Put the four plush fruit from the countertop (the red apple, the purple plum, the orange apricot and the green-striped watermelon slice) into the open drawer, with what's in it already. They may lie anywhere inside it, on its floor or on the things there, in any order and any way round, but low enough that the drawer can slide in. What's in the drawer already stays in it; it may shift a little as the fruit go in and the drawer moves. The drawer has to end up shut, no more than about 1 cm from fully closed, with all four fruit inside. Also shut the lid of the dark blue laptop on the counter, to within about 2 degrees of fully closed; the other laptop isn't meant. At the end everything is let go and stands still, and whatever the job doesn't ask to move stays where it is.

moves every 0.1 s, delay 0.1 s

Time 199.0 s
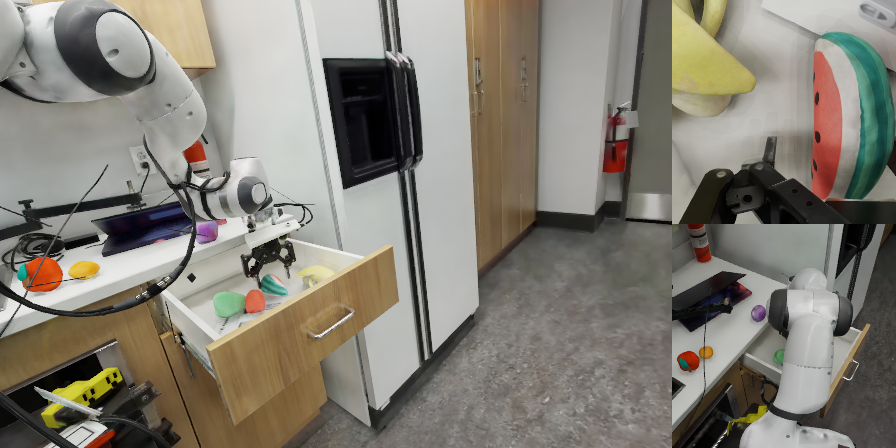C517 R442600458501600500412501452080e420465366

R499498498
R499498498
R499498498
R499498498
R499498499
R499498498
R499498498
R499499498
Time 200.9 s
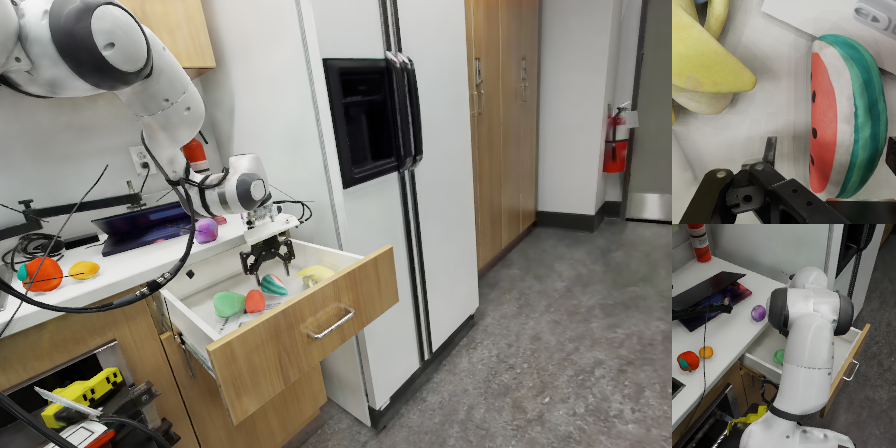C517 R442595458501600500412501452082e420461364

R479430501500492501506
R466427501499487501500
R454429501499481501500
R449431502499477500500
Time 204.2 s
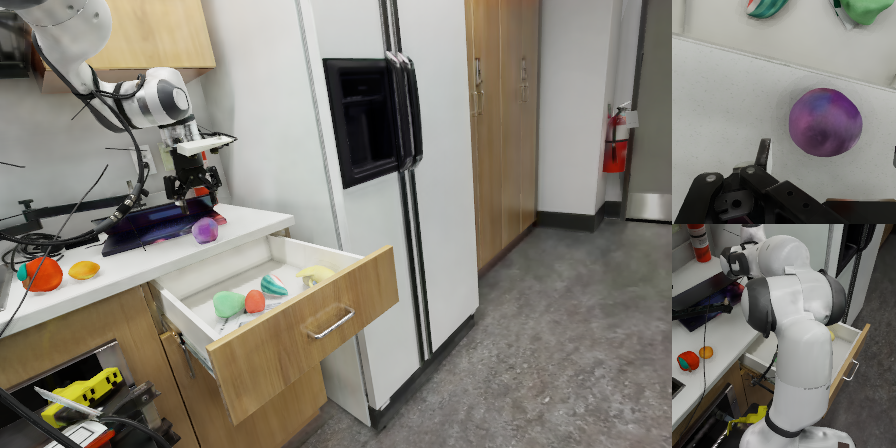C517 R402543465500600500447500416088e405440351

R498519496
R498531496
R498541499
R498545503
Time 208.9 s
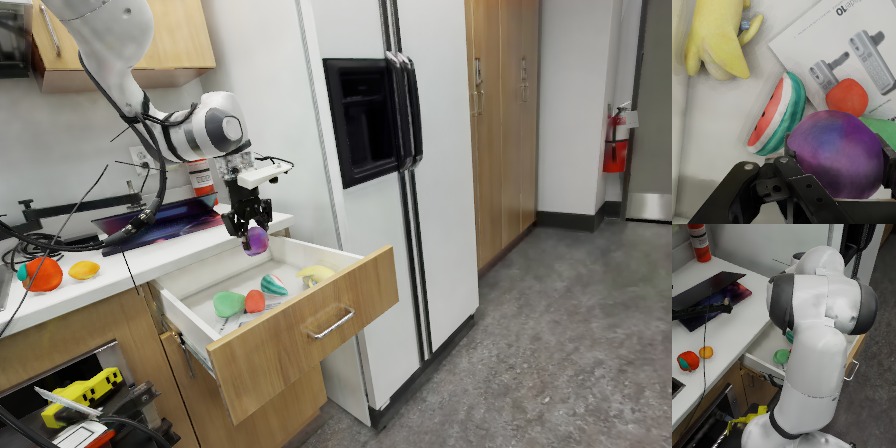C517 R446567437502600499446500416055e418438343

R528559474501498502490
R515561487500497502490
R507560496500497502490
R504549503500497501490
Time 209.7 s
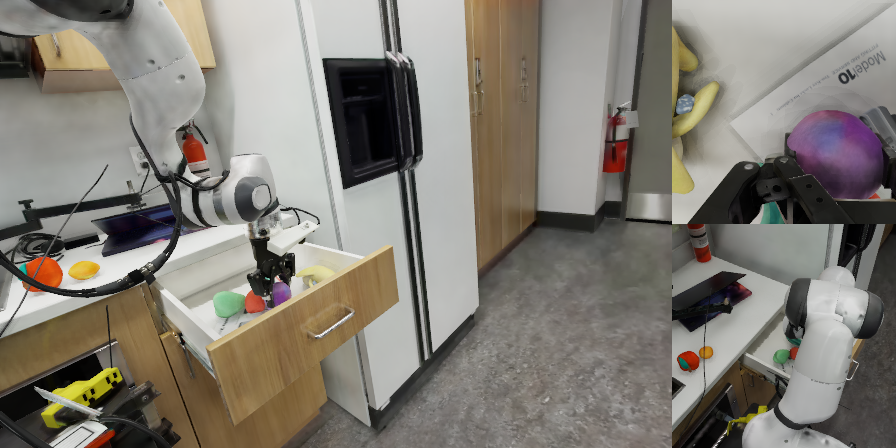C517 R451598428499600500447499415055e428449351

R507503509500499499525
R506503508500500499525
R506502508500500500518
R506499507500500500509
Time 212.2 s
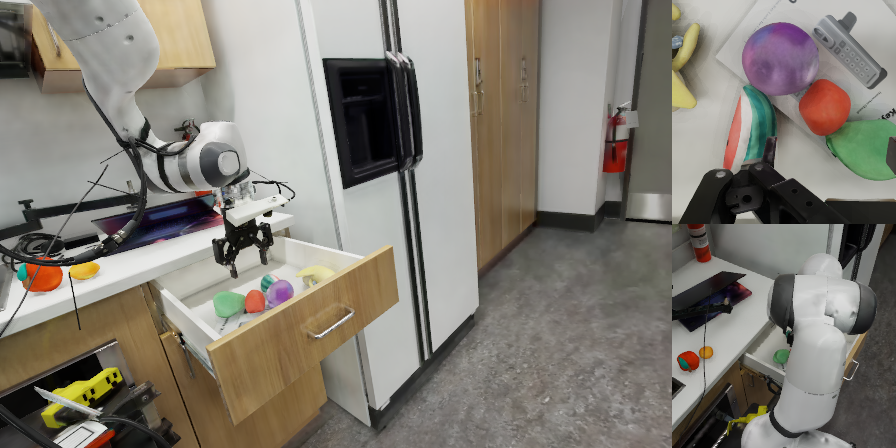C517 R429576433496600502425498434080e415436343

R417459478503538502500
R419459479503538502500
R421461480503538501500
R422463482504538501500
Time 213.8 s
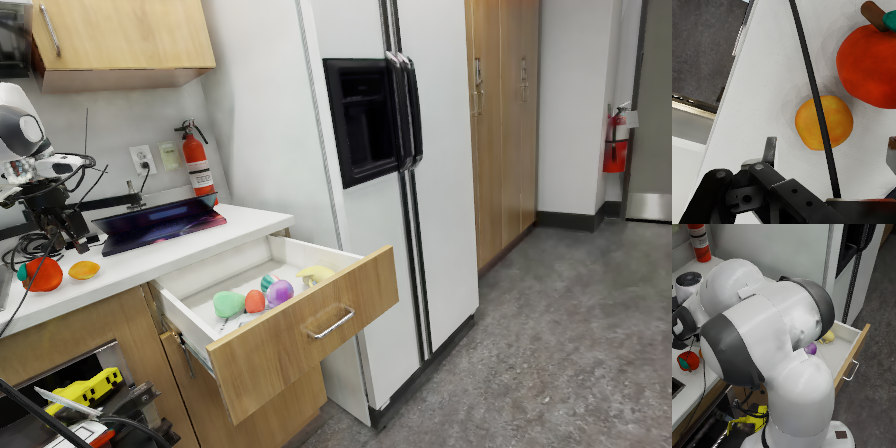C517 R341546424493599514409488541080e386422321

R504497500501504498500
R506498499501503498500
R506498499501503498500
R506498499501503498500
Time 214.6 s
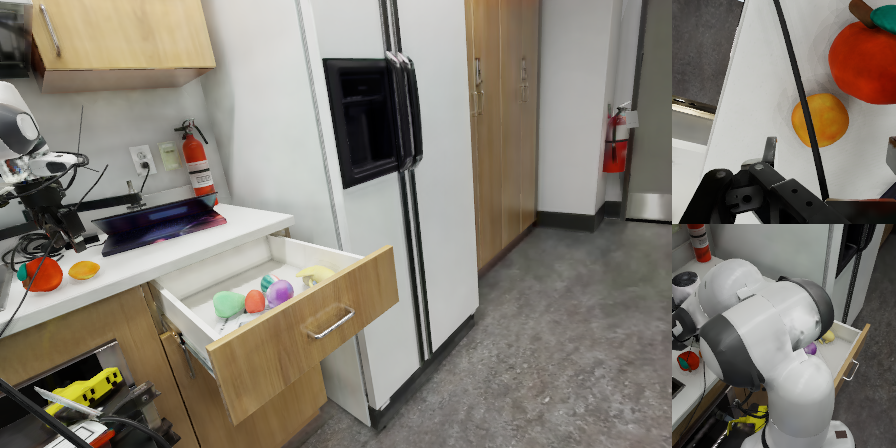C517 R342545425495599515411489544080e386422321

R502500498
R501501498
R500501498
hold
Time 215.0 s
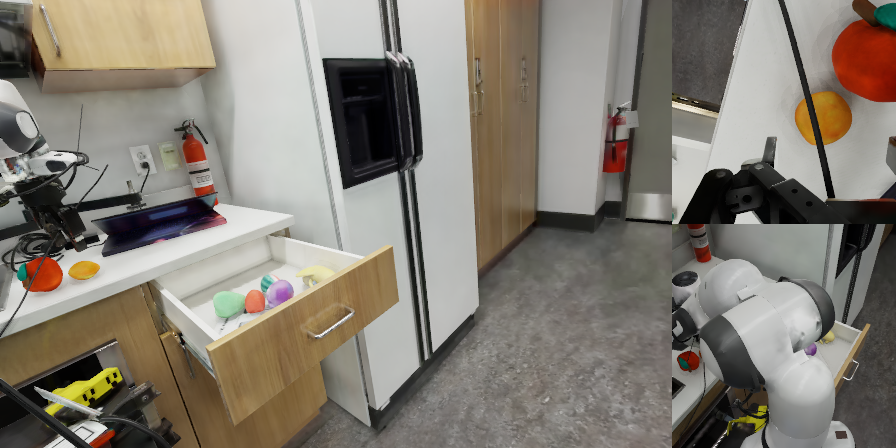C517 R343545424496599515411489544080e386422320

hold
hold
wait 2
R497513503
R495526506
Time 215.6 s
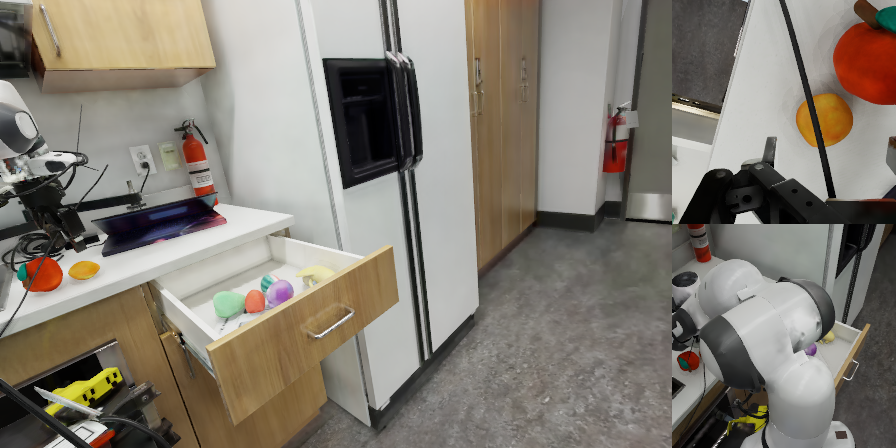C517 R343545424496599515411490544080e386422321

R493539508
R491550512
R490548512
R491543512
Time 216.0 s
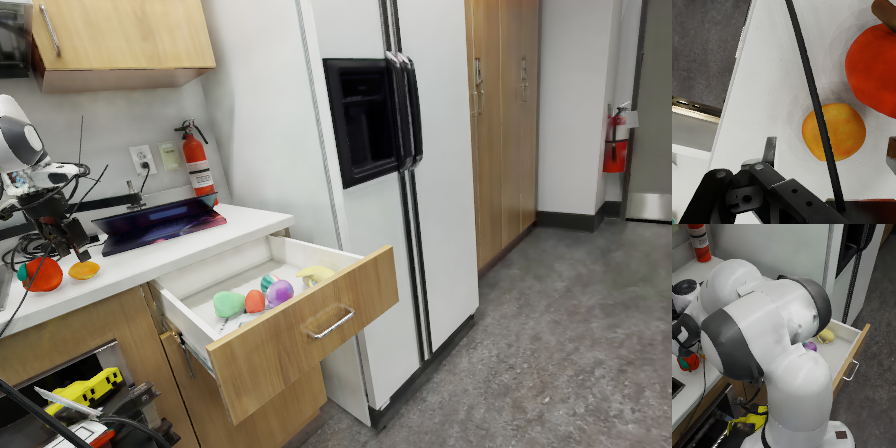C517 R343555424498599515410491544080e387424326

R492529512500500502460
R492517511500500502460
R491508511501500502460
R491504510501500502460
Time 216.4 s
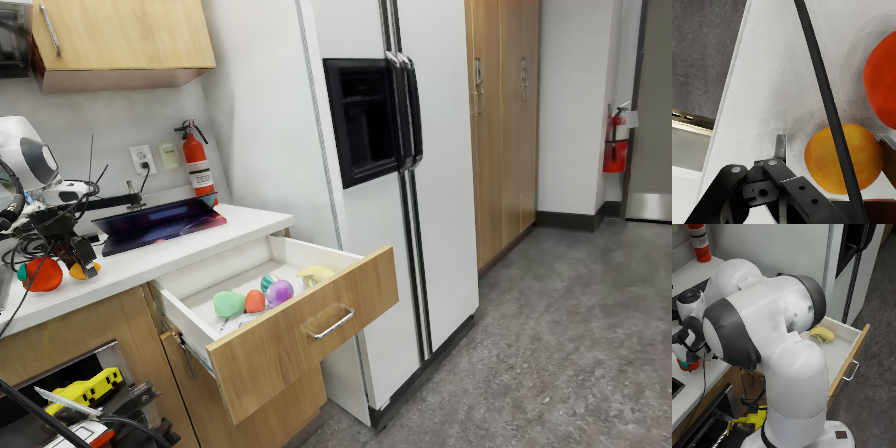C517 R343561425497599514411491544057e387427332

R492504509501500502460
R493505508501500502460
R493506507500500501460
R495506505500500501460
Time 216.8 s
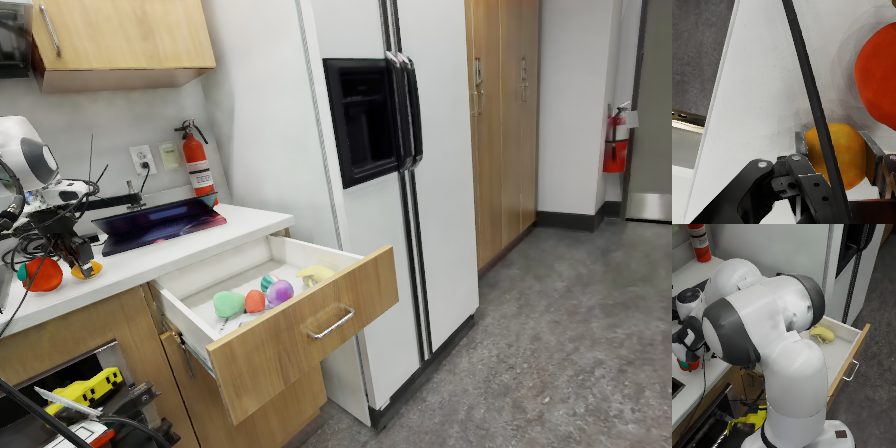C517 R342561426497599515411490544041e387427333

R497504504500500501460
R499503502
hold
R501502499
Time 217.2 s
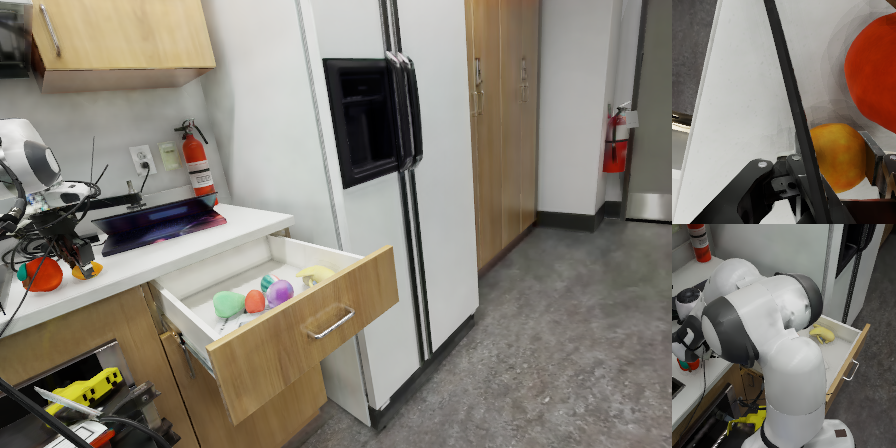C517 R341562427496599515411489544041e387428334

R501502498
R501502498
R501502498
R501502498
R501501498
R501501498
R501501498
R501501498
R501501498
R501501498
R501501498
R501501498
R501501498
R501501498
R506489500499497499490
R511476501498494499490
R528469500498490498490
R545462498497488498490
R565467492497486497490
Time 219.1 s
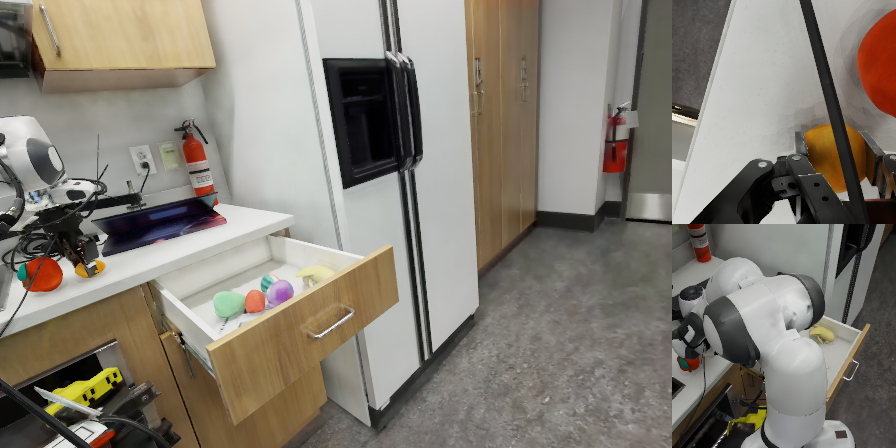C517 R346559428495599514408490537041e388427332

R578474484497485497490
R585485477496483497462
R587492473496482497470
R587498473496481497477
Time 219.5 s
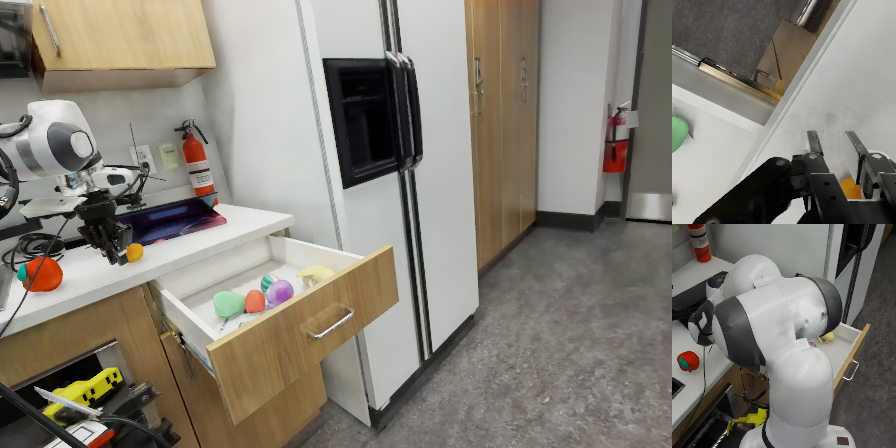C517 R367557426496599510403493525020e392424327

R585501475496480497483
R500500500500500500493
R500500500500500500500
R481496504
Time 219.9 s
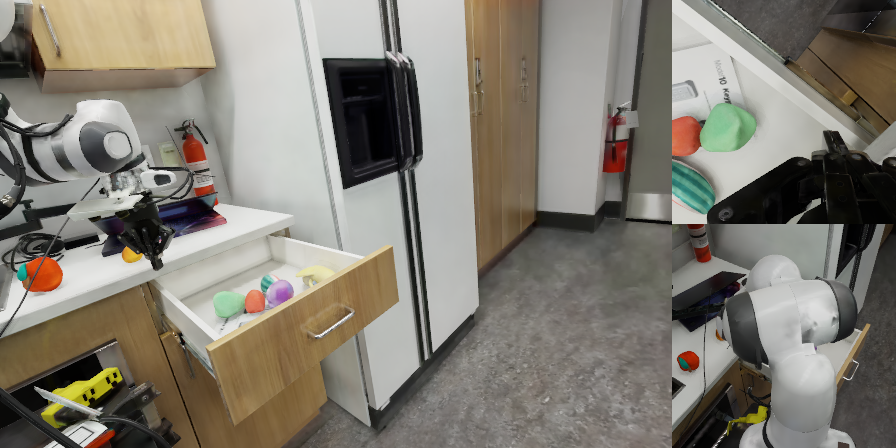C517 R389562421497600506401496513000e396424325

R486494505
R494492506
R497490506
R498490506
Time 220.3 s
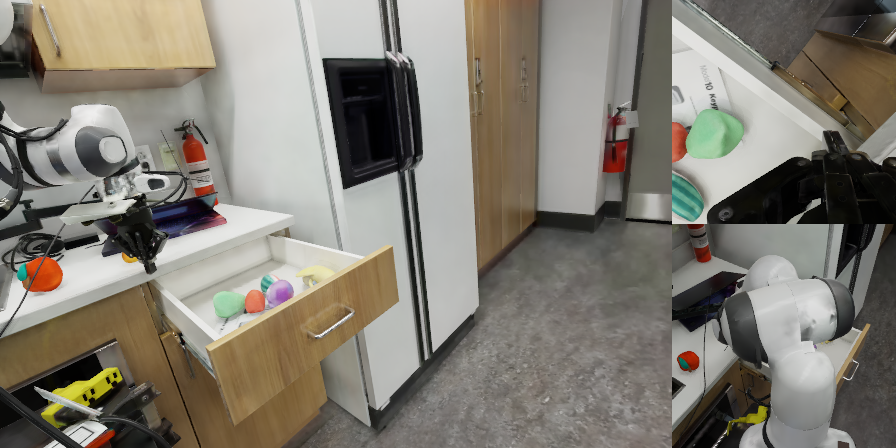C517 R385563421496600506401496513000e395424326

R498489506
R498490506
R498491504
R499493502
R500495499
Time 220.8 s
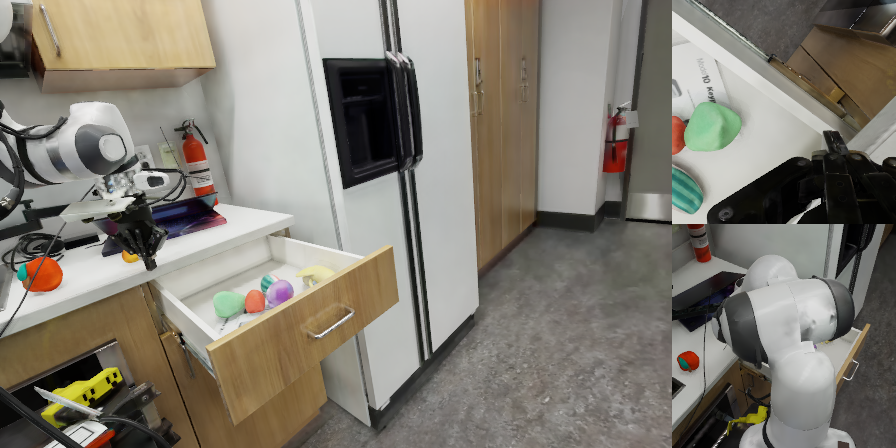C517 R384561423496600508401495514000e395424326

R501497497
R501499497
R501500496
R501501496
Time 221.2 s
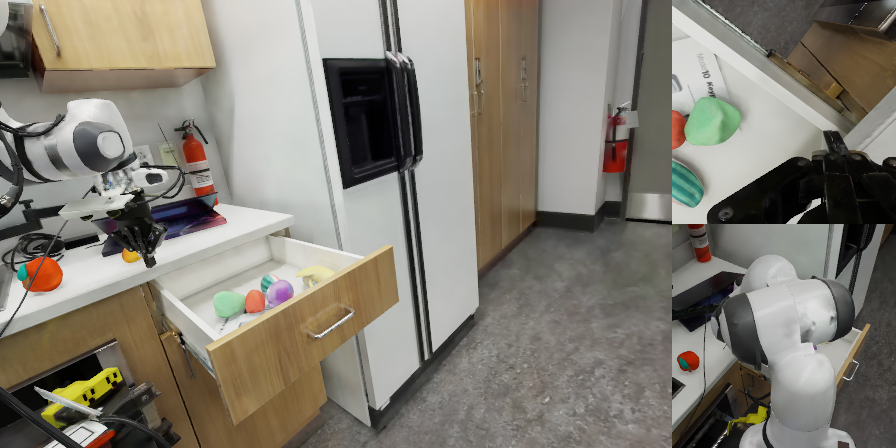C517 R384560423497600508401496514000e395424326

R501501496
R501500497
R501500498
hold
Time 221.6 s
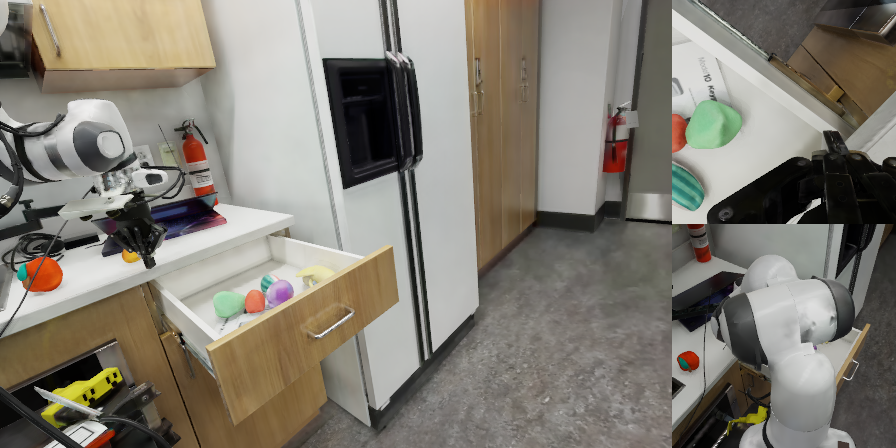C517 R384560422497600507401496514000e395424325

hold
R494489503503502499540
R487479507506504498540
R474462514513508495540
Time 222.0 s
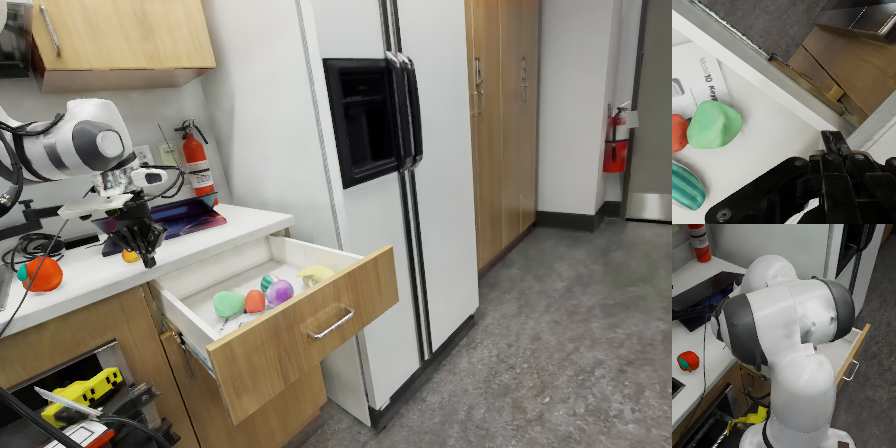C517 R384559423497600508401496515008e394423324

R463448519519511493540
R456445523524514492540
R455449522527515492540
R468466514520511495538
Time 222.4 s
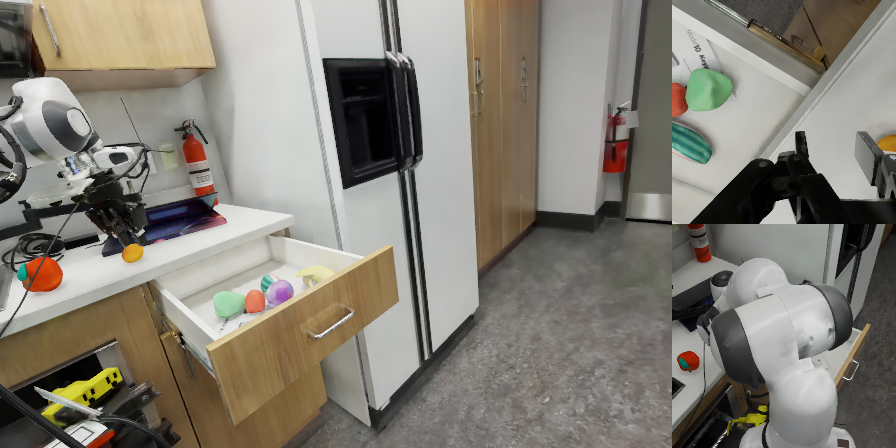C517 R373543430510596527404503527050e390421316

R469481515519510496528
R468490519518510497519
R466506522518510498510
R465518524517509499500
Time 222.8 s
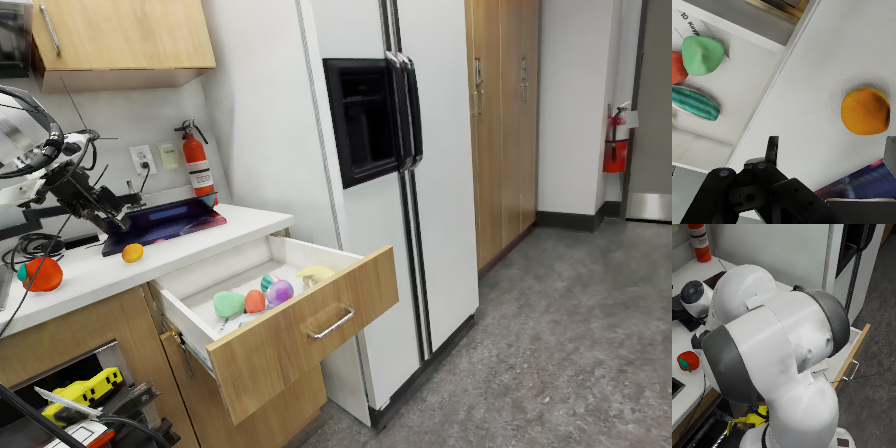C517 R365537432523587544408505538078e387420313

R473526521512507501500
R480530520507506502500
R485523517502504503500
R487516514500502503500
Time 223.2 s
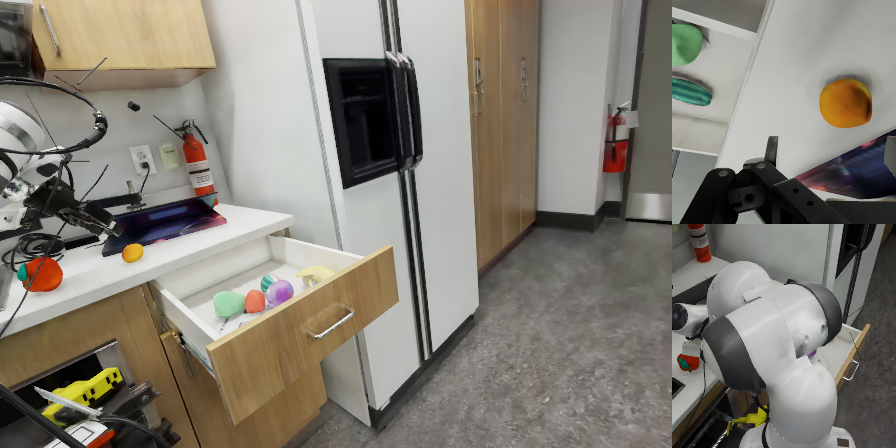C517 R361543435528580553411502545078e388422319

R488510511
R489507508
R489506506
R489506505
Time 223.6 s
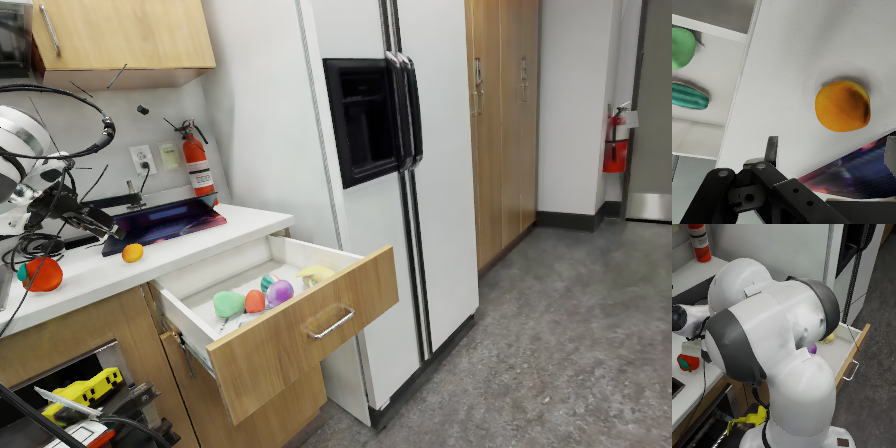C517 R360544437528580553411501546078e388423322

R491506505
R494506504
R497504503
R499502501
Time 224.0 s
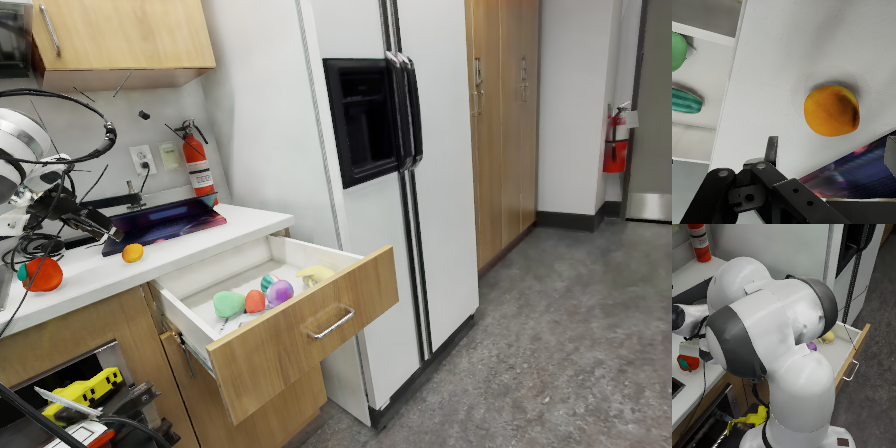C517 R358545438526581552411500545078e389423324

hold
R501498499
R502498499
R502498499
R502498499
R502498499
R502498499
R502498499
R502498499
R502499500502495499500
R502501502504490498500
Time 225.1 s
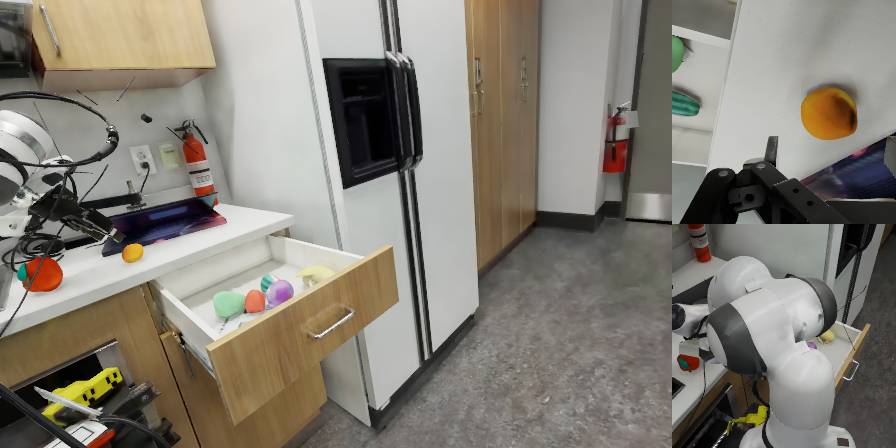C517 R358546439526581552410500544078e389424325

R502504503505485499500
R501508502505481500500
R501510501504482501500
R501511499503484501500
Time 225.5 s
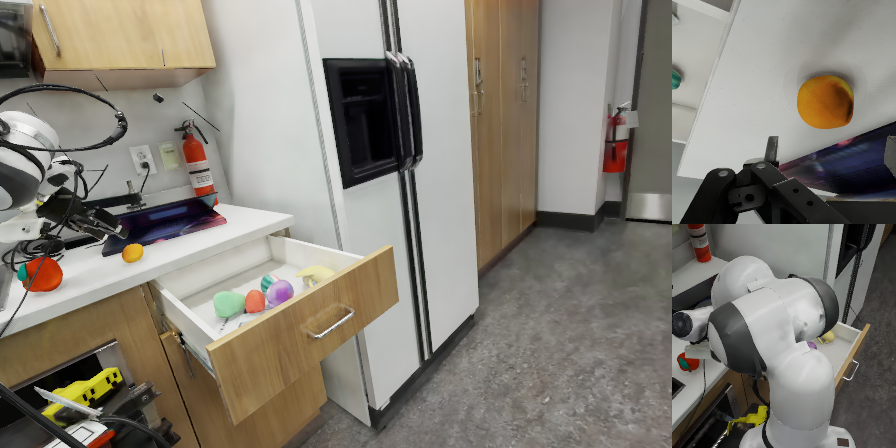C517 R359545441520576562404502528078e390424326

R499515502501489502500
R498519505499493503500
R497524509497496504500
R496526514497498505500
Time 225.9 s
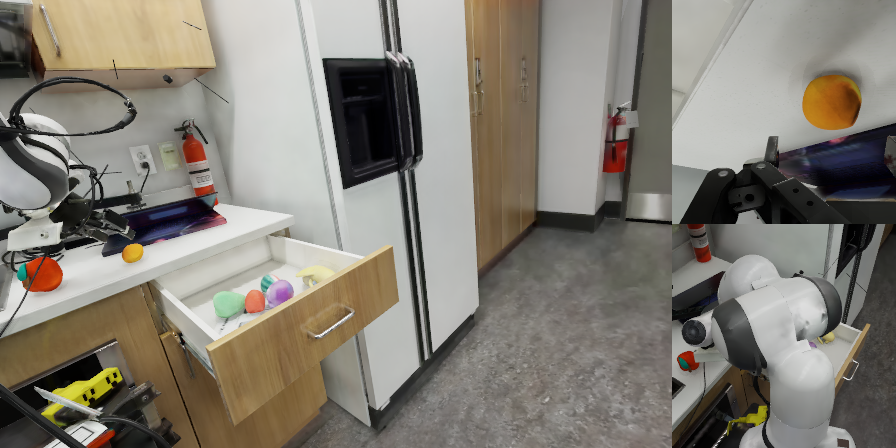C517 R360548442516573566402504520078e391425328

R498532521497499505500
R499537526497499504500
R500536525497499504500
R500534523498500503500
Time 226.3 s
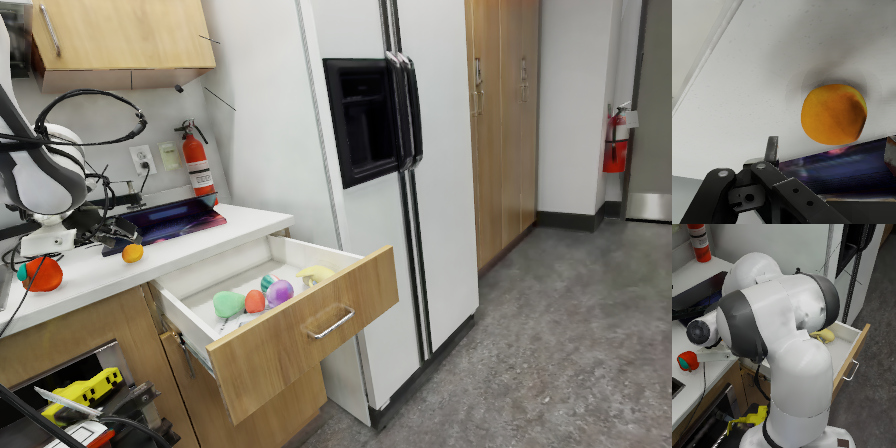C517 R360553446515574566402503519078e393428334

R499526517498500503460
R498518511498500503460
R497512506499500502460
R498508503499500502460
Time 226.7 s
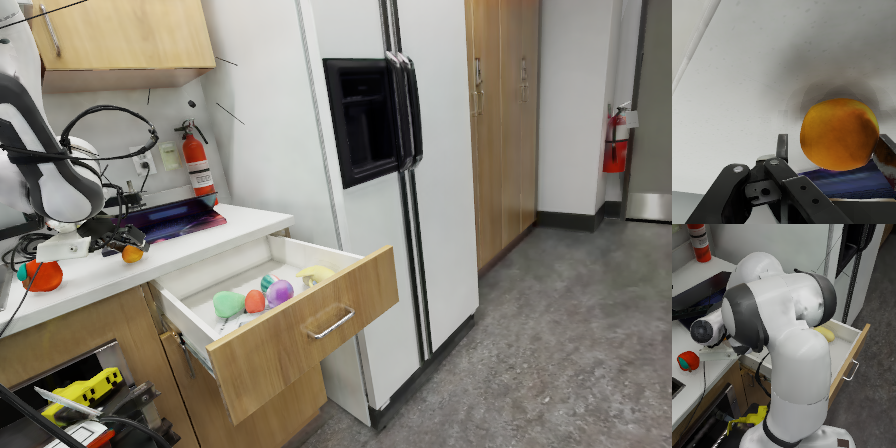C517 R361558451513575565402502518055e396432341

R499507501499501502460
R499507501499501502460
R499507501499501502460
R499506501499500501460
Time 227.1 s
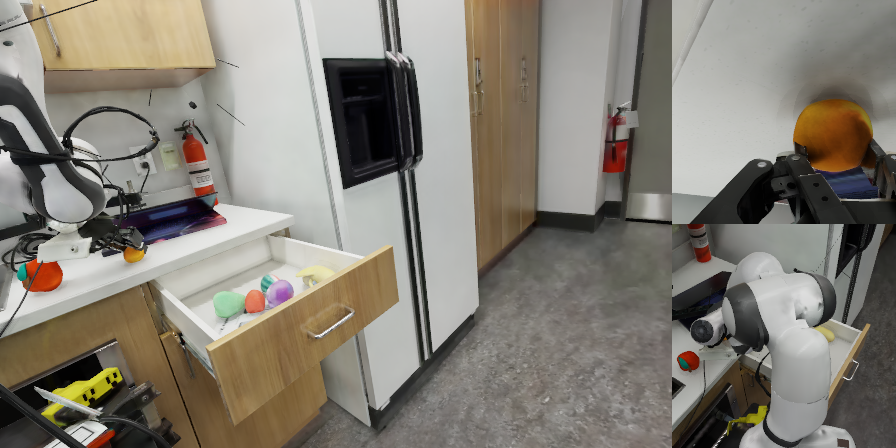C517 R360559451513575565402501519042e396432342

R500504500499500501460
R500503500
R500503499
R500503498
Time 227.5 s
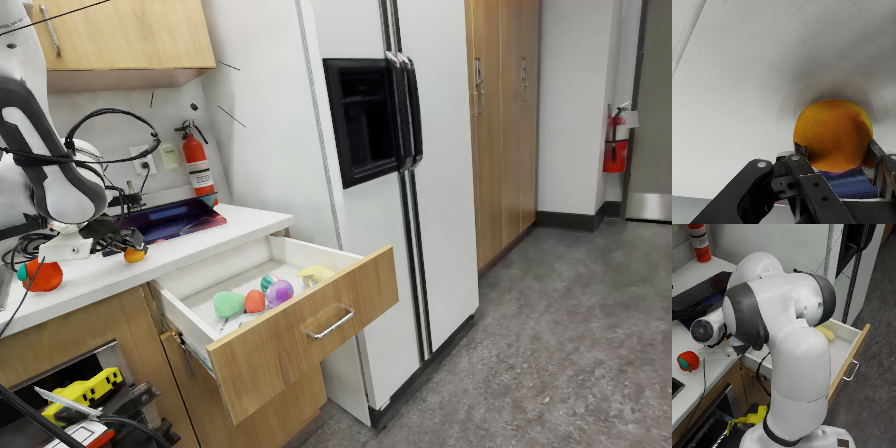C517 R360559451513575565402500519042e396432343

R500503498
R500503498
R500503498
R500503498
R500503498
R500503498
R500503498
R500503498
R500503498
R500503498
R500503498
R500503498
R500503498
R500503498
R498493489497498499490
R497482479494497499490
R500466464489494499490
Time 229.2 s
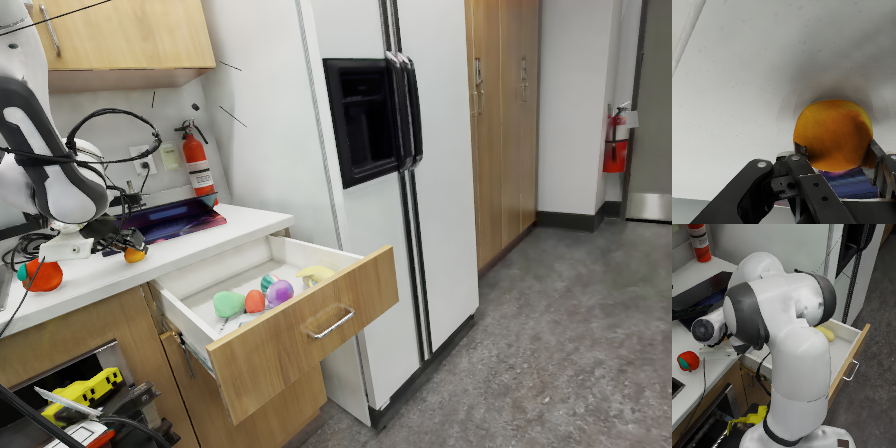C517 R360559451511577563402500518042e396432341

R501465465491495498490
R507453461492494497490
R509454466495495496490
R521456465495494496490
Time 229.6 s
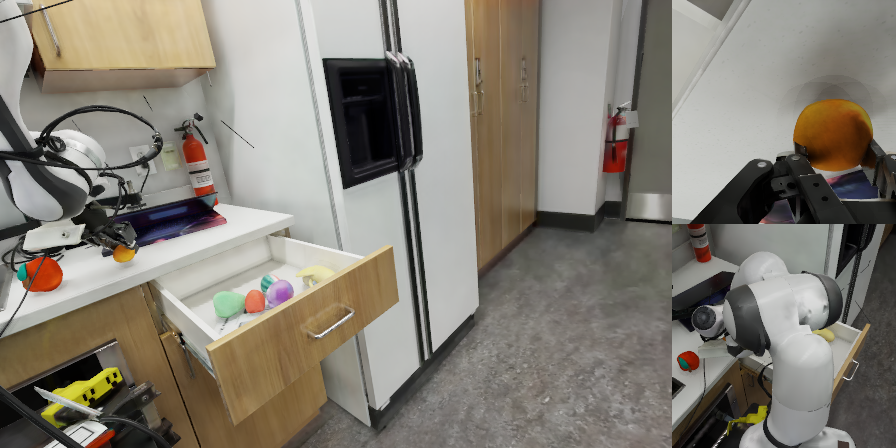C517 R359555444507584554401499514042e396428335

R525462470497495495490
R532467471496495495490
R533470473496495496490
R542477475495494496490
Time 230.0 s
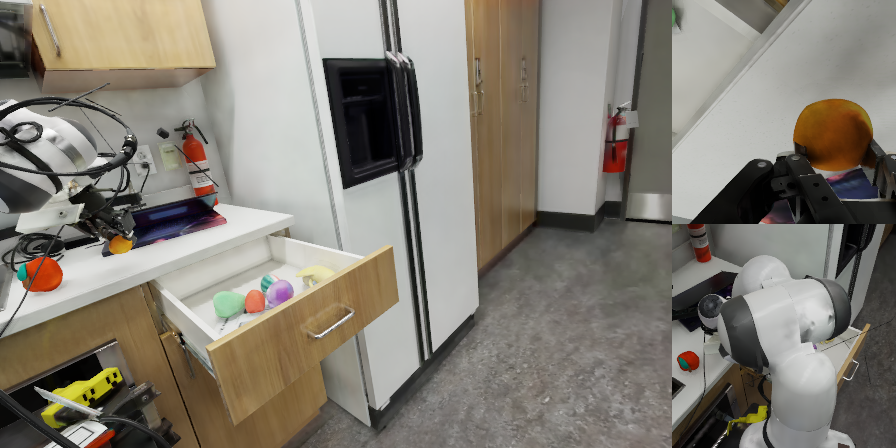C517 R365548437505588548400500509042e393423324

R542481479496494496490
R553486481495493496490
R544488484496494497490
R553495482493492497490
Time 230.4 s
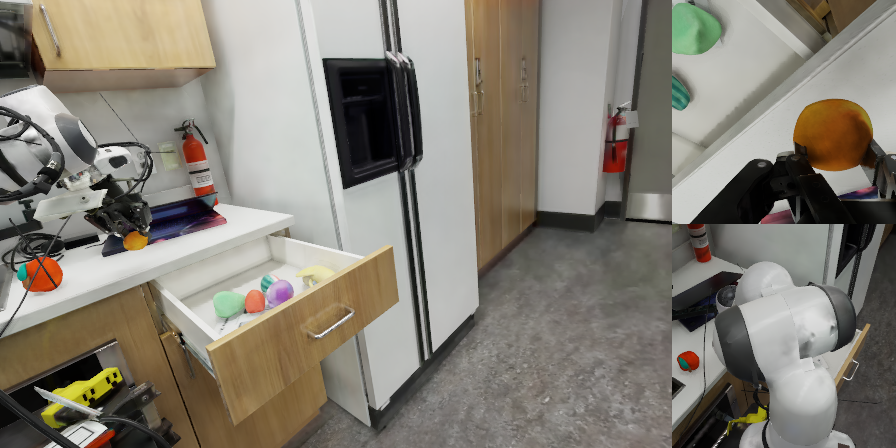C517 R381547433504592540400502504042e392421318

R562501478490490497490
R571512475487489498490
R574519474485488498490
R568530474484488499490
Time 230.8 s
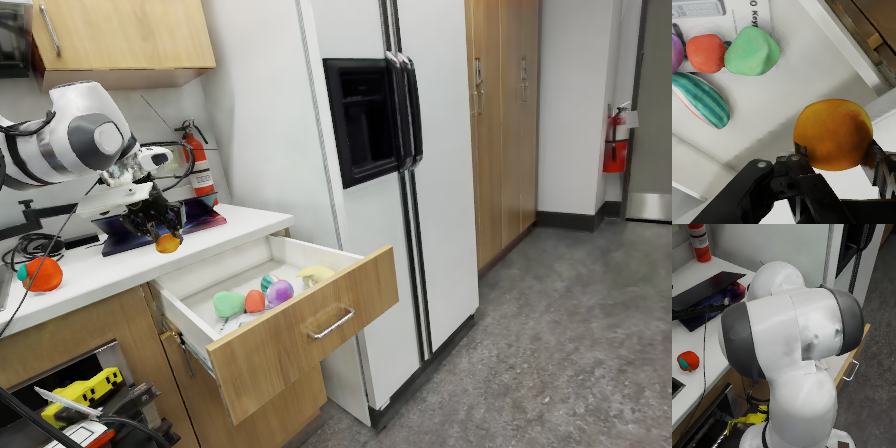C517 R403553426503596529400504496042e395422319

R563539478483488500490
R556548482483488501490
R553555485484488501490
R544560488485489501490
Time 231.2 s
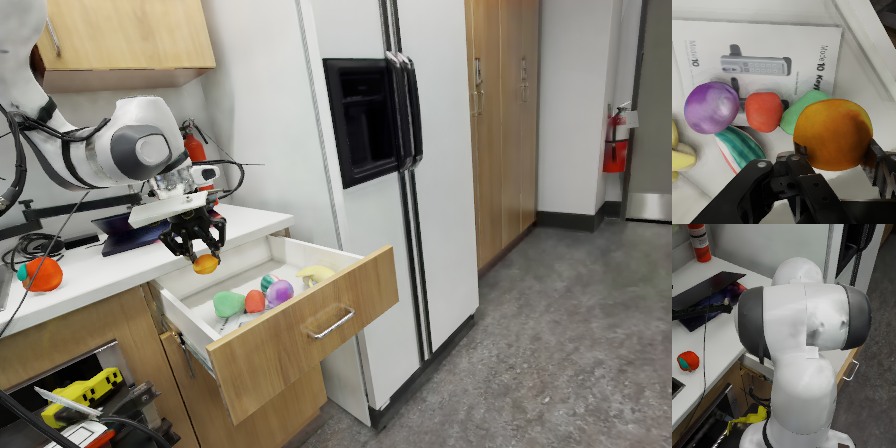C517 R423568417501599512401503486042e403425327

R538562491486489500490
R524559497490492500490
R514555503494494500490
R505543509498496500490
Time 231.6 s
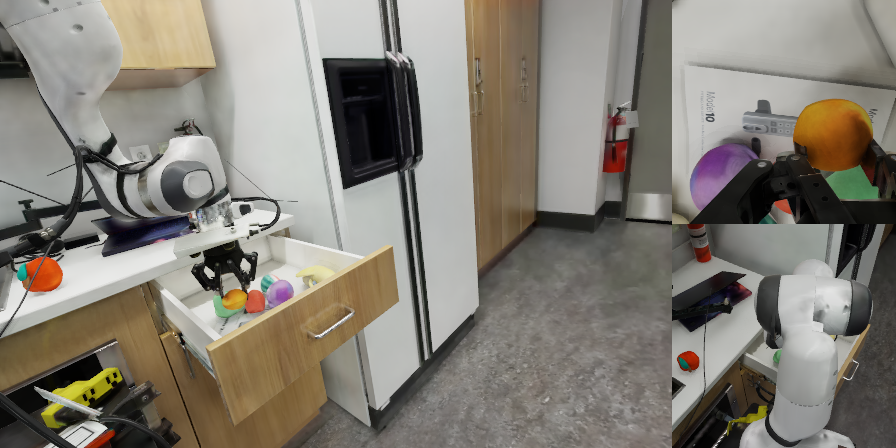C517 R432586411500600500402500480042e411433340

R502533512501496499490
R502521513502497499490
R502511513503497498490
R502501513503498498526
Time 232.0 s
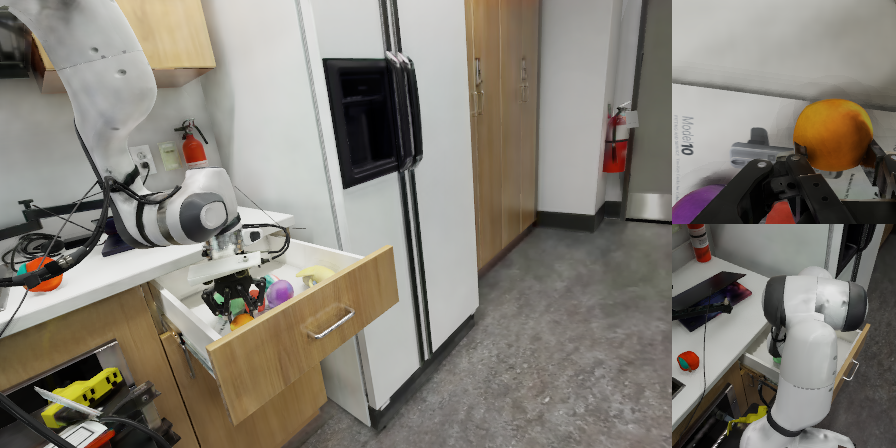C517 R433599411499600498402498478042e415441349

R500500500500500500526
R500500500500500500526
R500499501500500500519
R501494505501500499510
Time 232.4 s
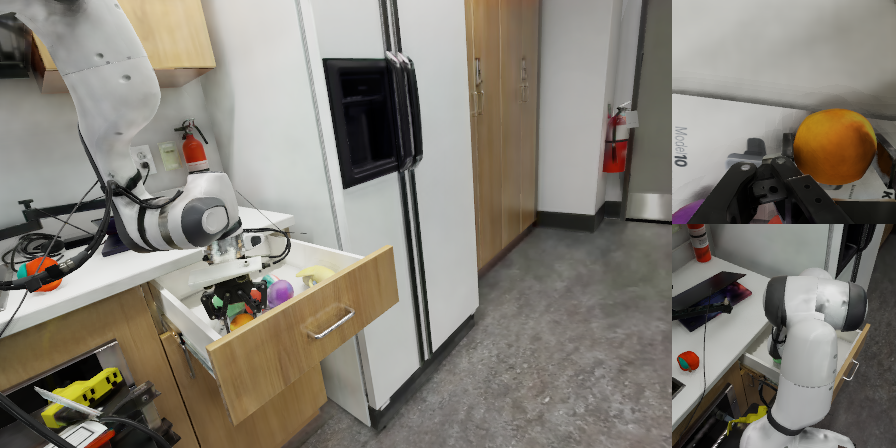C517 R432602409498600496402497479067e416442350

R501492506
R501491507
R501491507
R501492506
R500492505
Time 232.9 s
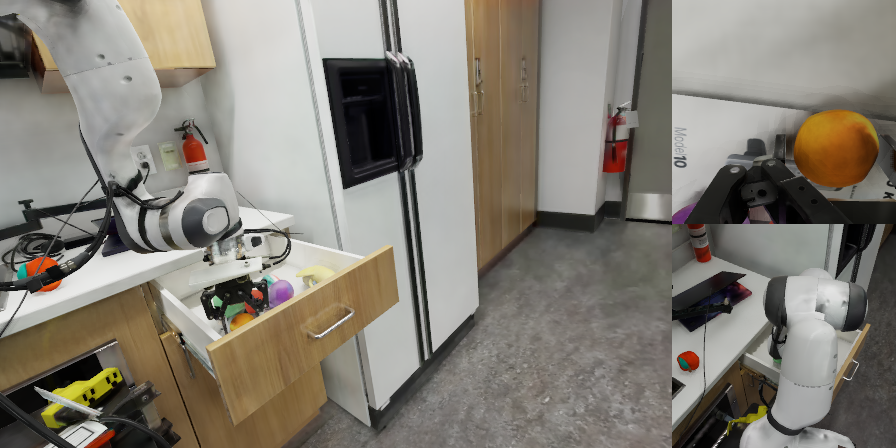C517 R433602410498600497402498479068e416443350

R500493503
R499494501
R498495499
R499496498
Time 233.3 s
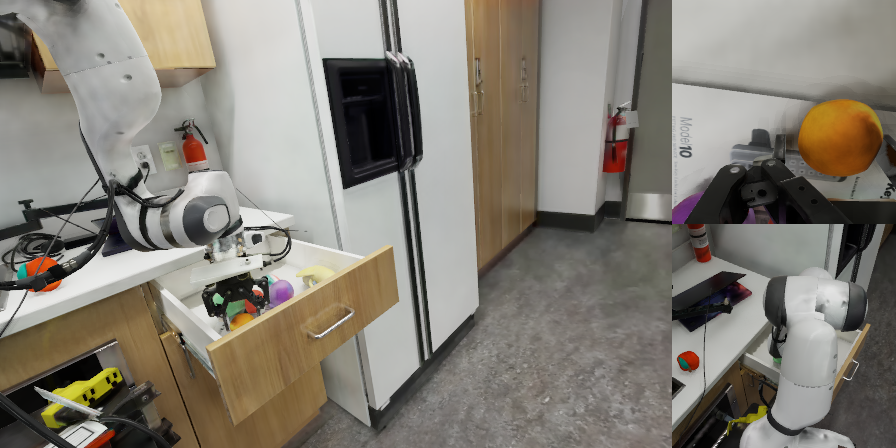C517 R433601411499600498402498478068e416442350

R499497497
R499498496
R499499495
R499500496
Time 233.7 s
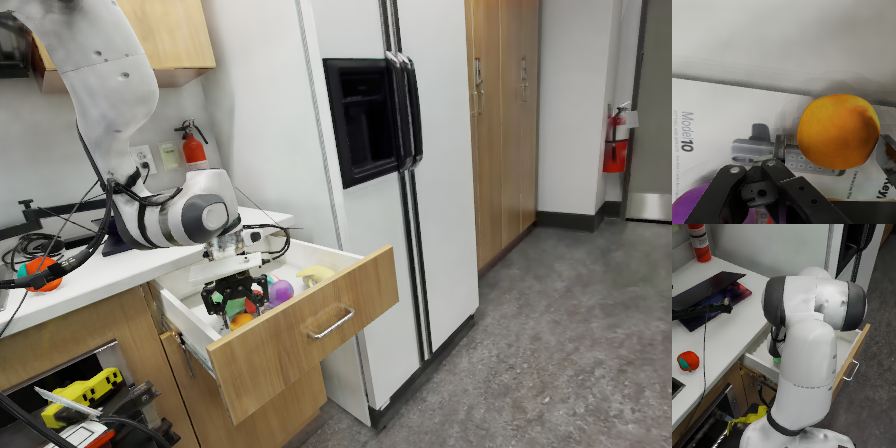C517 R433600412499600498402499478068e415442350

R500500497
hold
hold
hold
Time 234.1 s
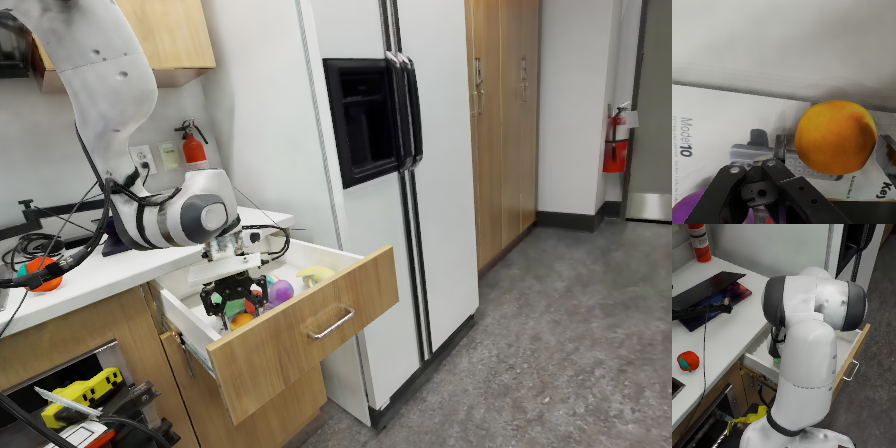C517 R433600411499600498402499479068e415441349

hold
R500486500
R500472500
R497452499500500501520
R494437498500499501520
R477434498500497501517
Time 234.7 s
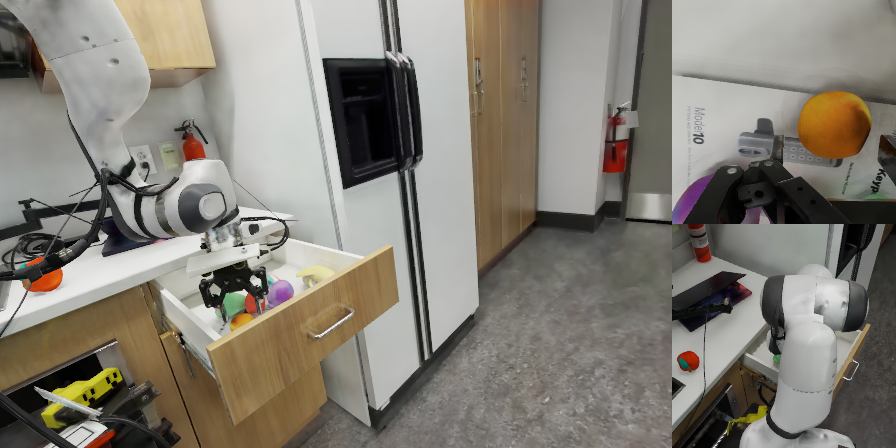C517 R433591412500600497402500478080e412436344

R462437497501494502508
R441442497501492502500
R428446497501490502500
R419450498500490502500
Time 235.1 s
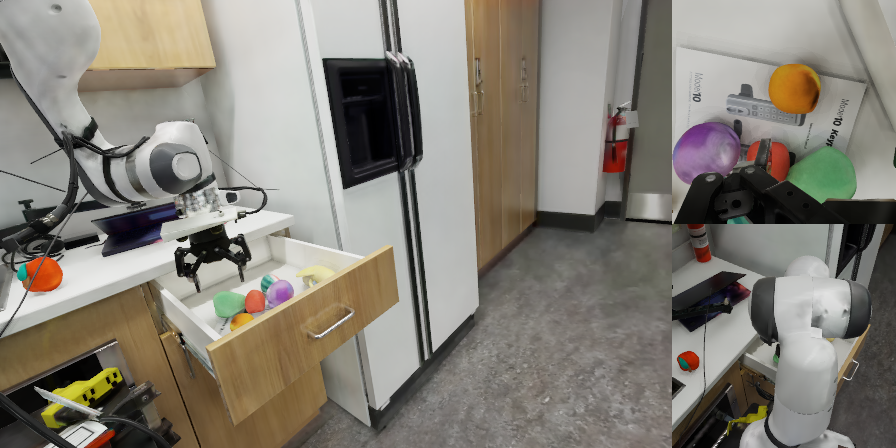C517 R421573413501600498405500470088e404427331

R416452499501490502500
R415455500501490501500
R415458501501490501500
R414462502501489502500
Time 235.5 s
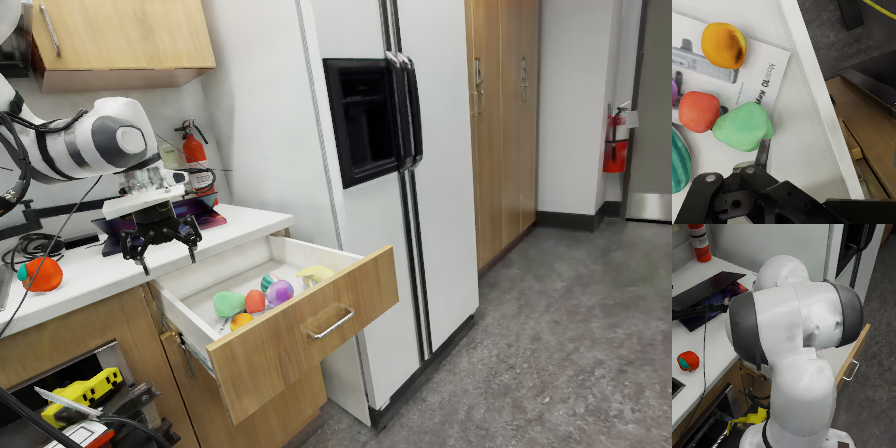C517 R399561413502600499408501460088e396423322

R413465503500489502500
R411468505500488502500
R409470508500488502500
R407473510500488503500
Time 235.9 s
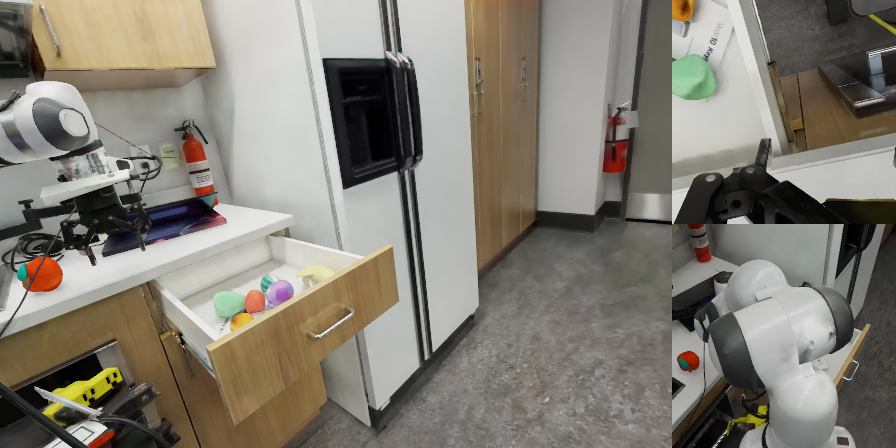C517 R370550413504600501415503447088e389421315

R407475511500488503500
R411479512499488503500
R416484513498489503500
R427490514498491503500
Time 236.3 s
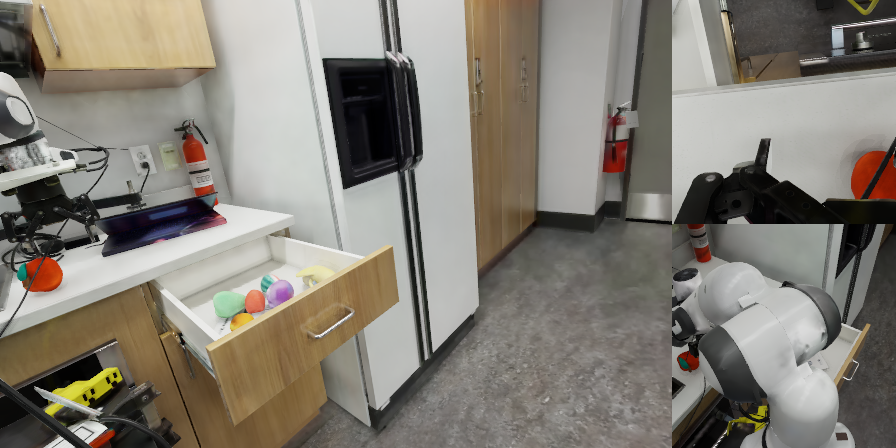C517 R347542413503600503422504438088e385421315

R436495515498492503500
R450498514497494502500
R460500513497496502500
R472501512497497502500
